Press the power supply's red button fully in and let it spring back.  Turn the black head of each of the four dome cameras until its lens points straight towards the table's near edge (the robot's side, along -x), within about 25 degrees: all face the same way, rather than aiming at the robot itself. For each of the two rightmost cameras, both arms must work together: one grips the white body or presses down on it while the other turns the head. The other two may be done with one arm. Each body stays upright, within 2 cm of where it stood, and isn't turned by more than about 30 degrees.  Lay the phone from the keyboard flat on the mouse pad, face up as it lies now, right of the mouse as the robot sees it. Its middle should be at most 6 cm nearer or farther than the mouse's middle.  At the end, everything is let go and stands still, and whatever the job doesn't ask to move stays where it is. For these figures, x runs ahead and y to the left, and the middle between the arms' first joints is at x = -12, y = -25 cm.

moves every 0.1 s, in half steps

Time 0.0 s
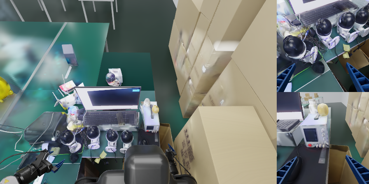C551 R555788350484529595599504515101e568740224 L376756321540558571588499452101e396719230

R500502508e500504506
R502510528500506500500e498516522
R502520555500514500500e494530546
R488530574497516503500e489540570
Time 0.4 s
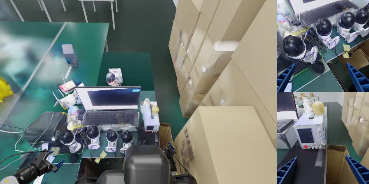C551 R556792358491530595600504508101e567744231 L376756321540558571588499452101e396719230

R472540588491514502500e486544588
R454550591485510502500e482542601
R434552587479504500500e478534608
R420552578476498497500e474526607
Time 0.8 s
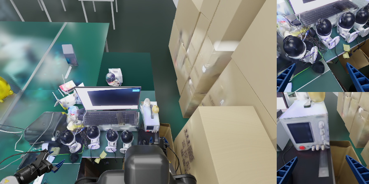C551 R549803372498541591600503501101e565751247 L376756321540558571588499452101e396719230

R412546565476492497500e474516601
R415536548476490495500e476508587
R430524533480490496500e480502567
R452512521489492497500e487500542
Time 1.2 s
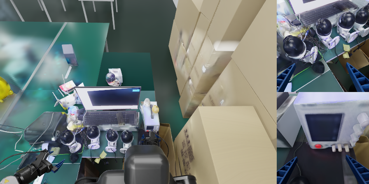C551 R533811382494556583600501506101e560753265 L376756321540558571588499452101e396719230

R481504509e495500517
R493500502
hold
hold
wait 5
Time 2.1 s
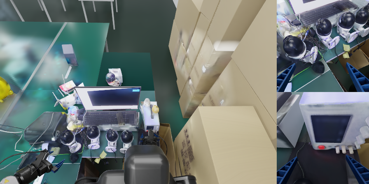C551 R531812383494558581600500508101e559753268 L376756321540558571588499452101e396719230

R498508506499500502460
R498514512500500500460
R500510513500500500460
R500508513500500500460e524496526
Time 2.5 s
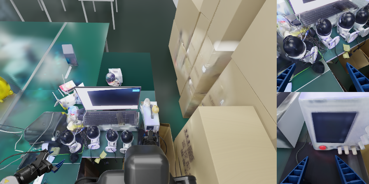C551 R530814384493558581600500508055e559753269 L376756321540558571588499452101e396719230

R502510513502500501460e529496529
R504512514501498496462
R502506507501498498478
R502504509
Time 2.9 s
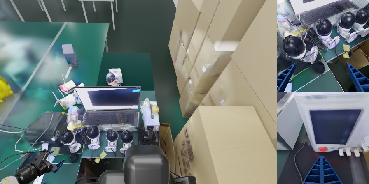C551 R530816387493558581600501508000e562752274 L376756321540558571588499452101e396719230

R502506509e518494522
R503508511e521494527
R503506511
R502504507
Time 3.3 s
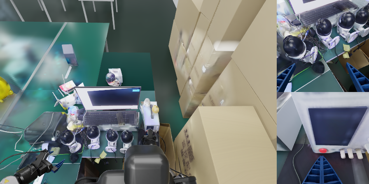C551 R530817388493558581600501508000e564751278 L376756321540558571588499452101e396719230

R502502507
R502502509e513494520
R502500513e516492524
R505500512
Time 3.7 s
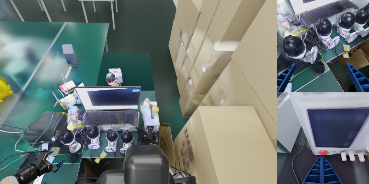C551 R530818390493558581600501508000e565751281 L376756321540558571588499452101e396719230

R503500509
R503502509
R503500511
R501500511e511492520
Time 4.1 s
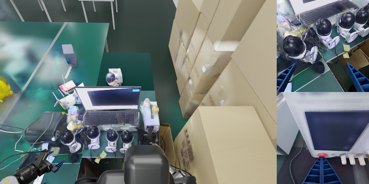C551 R530818391493558581600500508000e565750283 L376756321540558571588499452101e396719230

R501498511e514492523
R505498512
R504496507
R505496506
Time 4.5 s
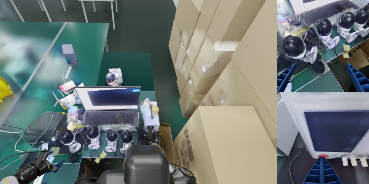C551 R530819392493558581600501508000e566749285 L376756321540558571588499452101e396719230

R505496506
R505496506
R505494506
R505494506
R505494506
R503496505
R503496505
R503496505
R503494505
R503494505
R503494505
R501486498502498494500
R497476491503496490500
R492474485500494492500
R492482479498494491500
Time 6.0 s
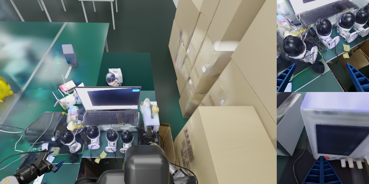C551 R529814391494557582599494511000e569749284 L376756321540558571588499452101e396719230

R492484479500496492500
R490484476498496491500
R494488479498496491500e520496502
R493488481500494494500e522494504
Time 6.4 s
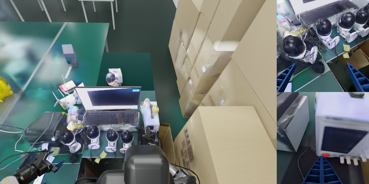C551 R528810388495558581598488514000e571749284 L376756321540558571588499452101e396719230

R491482483500492492500
R489480480500494492500
R490484476498496491500
R492484477499494489500
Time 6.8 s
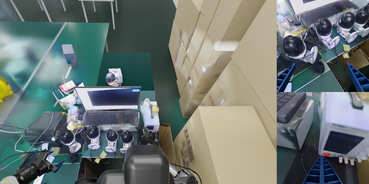C551 R526806385496558582597482518000e574748283 L376756321540558571588499452101e396719230

R492482479499494489500
R493488481498496493500
R491488481500496494500
R494486479498496491500
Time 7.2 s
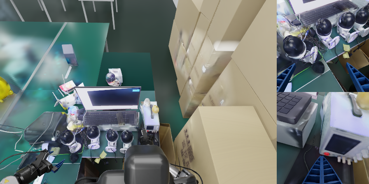C551 R525802382497557582595476521000e575748283 L376756321540558571588499452101e396719230

R492484477498494491500
R492482479500494492500
R492484477498494491500
R492482479498494491500
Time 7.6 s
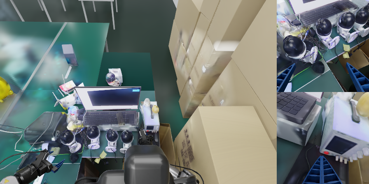C551 R523797379497558582592469525000e576748282 L376756321540558571588499452101e396719230

R493486481500496494500
R491486481500496492500
R492486479499494489500
R489482480498494491500
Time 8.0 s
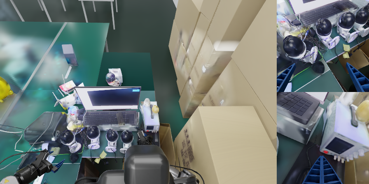C551 R522793375499558582588462528000e576748282 L376756321540558571588499452101e396719230

R491480481500494492500
R491480481500494492500
R491482481498494491500
R493484483500496494500
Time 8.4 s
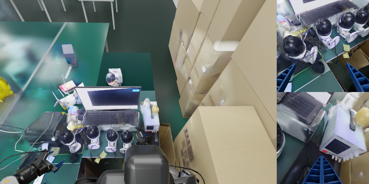C551 R520789372499558582585457531000e576748282 L376756321540558571588499452101e396719230

R495492490
R497500495
R499504496
R499504496
R501504496
R501504496
R501504498
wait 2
R497502497499498498500e498500499
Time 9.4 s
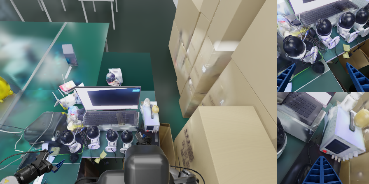C551 R520788371499557582584455532000e576748282 L376756321540558571588499452101e396719230

R490508493497492497500e499502498
R479514485493486494500e498502493
R471518479492480491500e497504489
R459518475490472493500e496506484
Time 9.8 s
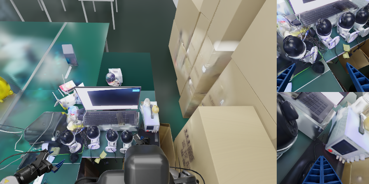C551 R515791367492562578575452545000e576748280 L376756321540558571588499452101e396719230

R453520469490468491500e498506480
R450516466492464491500e498506479
R443516460494460492500e499506477
R445510461498460493500e499506475
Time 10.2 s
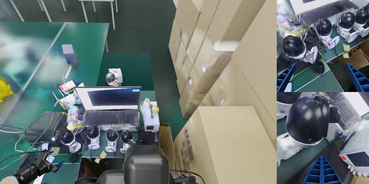C551 R504795359475567570555450567000e576750276 L376756321540558571588499452101e396719230

R444508458499460496500e497506474
R443500460501460496500e497504476
R444494462503462497500e495504475
R448488466506464500500e495504475
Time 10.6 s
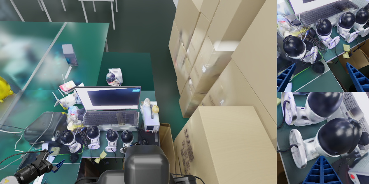C551 R492795351458567561530446579000e575751271 L376756321540558571588499452101e396719230

R453486469508468502500e499502477
R462484474510474503500e498502480
R466482480510478503500e497502482
R474484484508482502500e496502486
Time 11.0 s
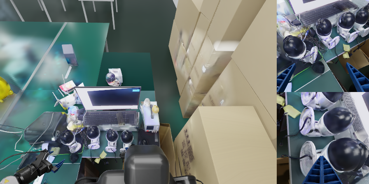C551 R484793345446562556514441579000e575751267 L376756321540558571588499452101e396719230

R480486490506488502500e497502489
R489490495504494501500e498500493
R496494501e501500498
R498496501
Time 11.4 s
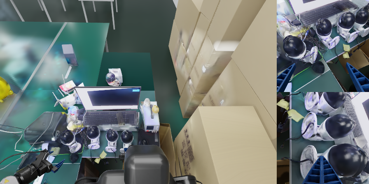C551 R482791344443561555511439578000e574751266 L376756321540558571588499452101e396719230

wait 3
L503502503e499502502
L514506515499502496500e497506510
L533514529497504491500e496512522
L551518545493506488500e495516532
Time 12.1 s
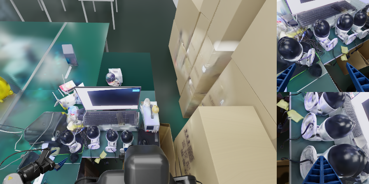C551 R481791344443561555511439578000e574751266 L379758324543557570587495451101e396720232

L568520558494510486500e492520541
L584522567493514483500e492522554
L600522572489516480500e492524562
L615518576487518481500e493524571
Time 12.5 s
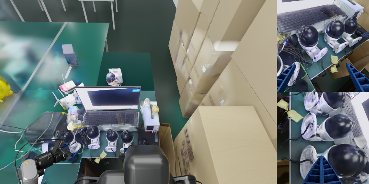C551 R481791344443561555511439578000e574751266 L399763339557555561580478445101e394725244

L627514578486518483500e496522576
L638508575485522487500e498518583
L645504566482524490500e500512592
L649498559483524493500e503504595
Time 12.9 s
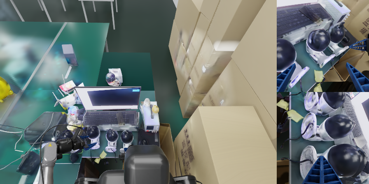C551 R481791344443561555511439578000e574751266 L428765353570556544569462438101e394728262

L650496549482524499500e507498596
L647496538482524505500e510490599
L640492527485524508500e512482598
L629494516484522512500e515474596
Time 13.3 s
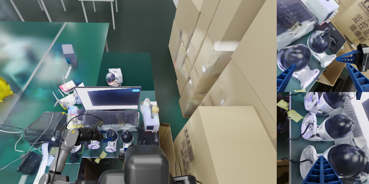C551 R481791344443561555511439578000e574751266 L457765360574563524560455434101e396725281

L616496510484518518500e518466593
L601498503489516524500e520460587
L584502498493514525500e522454580
L568506495494510527500e522450573
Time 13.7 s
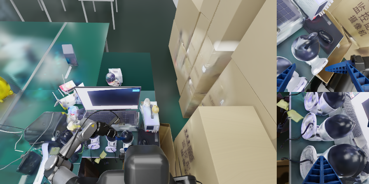C551 R481791344443561555511439578000e574751266 L475765361566574512561457433101e400719297

L551508497495506530500e524448568
L536506498500504529500e524446559
L522508502502502528500e521444550
L510508503503500526500e520446544
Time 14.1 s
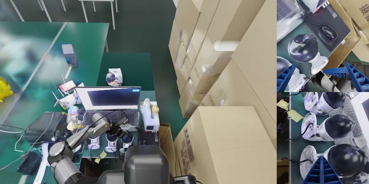C551 R481791344443561555511439578000e574751266 L484768360547588509569470434101e405707310

L500506506503498526500e520448537
L495506509505496525500e518452530
L490504512506496521500e516456524
L489502509506498516500e512462516
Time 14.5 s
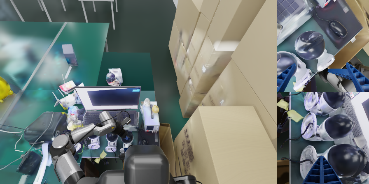C551 R481791344443561555511439578000e574751266 L483769362534593513574482435101e408698316

L488500511507496512500e509470513
L491500508505496510500e506478508
L493500504502500507500e505488506
Le501496502
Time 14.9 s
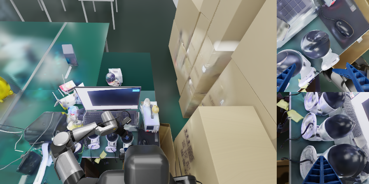C551 R481791344443561555511439578000e574751266 L481769363527595516577490437101e410693317

hold
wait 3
R502504501 L505510506496502505500
R504508501 L507518512492504512500
R504510501 L507516511495504511500
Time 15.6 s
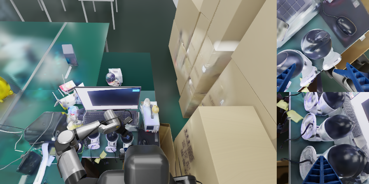C551 R481791344442560555511439578000e574751266 L482771365522597513576492435101e415694321

R506514500 L507516512495502511500
R506514500 L506520514493504515500
R506514500 L509516511495504511500e544486521
R506514500 L509516511495504511500e544484520
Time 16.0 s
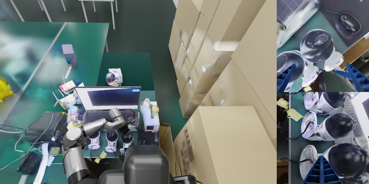C551 R482793345442560555511439578000e574751266 L483775367513599508575495434101e424694325

R508514500 L504518516493504515500
R508514500 L507516511495504511500
R506512500 L505516510495502509500
R506512500 L503518509493502510500
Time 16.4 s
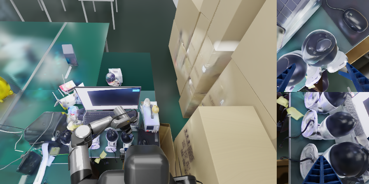C551 R482794345442560555511439578000e575751266 L484778369506600504573498432101e432694327

R506512500 L506516508495504511500e553488512
R506512500 L505510506496502507500e539482510
R504510499e510498507 L500508508
R505510497e510496507 L500514506
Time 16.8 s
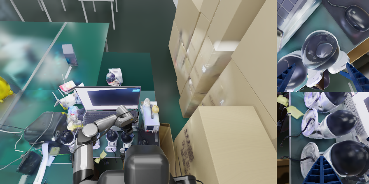C551 R483796345443560555512439578000e576751267 L485781370501600500572499431101e440693329

R502508499 L503516503499500502500
R502510499 L499514502
R502508499 L499512502e508492502
R502508499 L498512501e506490502
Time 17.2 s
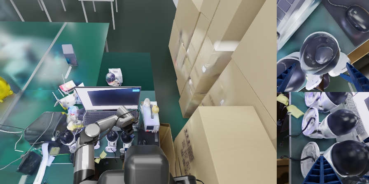C551 R483796345443560555511439578000e576751267 L485784370500600500572500431101e442693329

R502508499 L499508502
R503508497 L499508502
R503506497 L502508501
R503508497 L500510500
